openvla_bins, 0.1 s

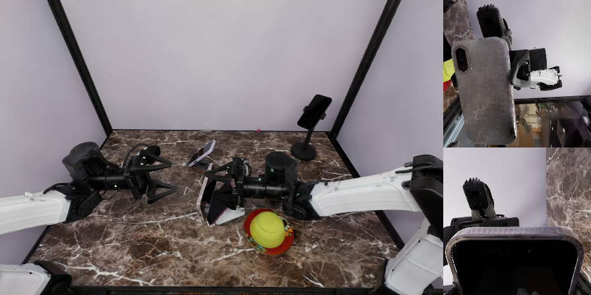R -26 101 580, -98 -3 21, 11 79 60, 76. L -132 75 535, 100 -2 2, 0 -73 -68, 94. Camera 660, 1 -76 -65

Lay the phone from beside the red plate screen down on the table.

128 128 128 128 127 129 97 128 129 128 128 127 128 254
